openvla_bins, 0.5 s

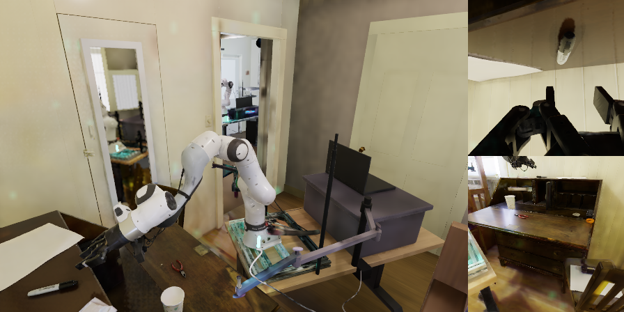R -496 341 811, -83 55 -7, 30 33 -89, 46. Camera 940, 0 -94 -34

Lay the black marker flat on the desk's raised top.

128 128 128 128 128 128 133
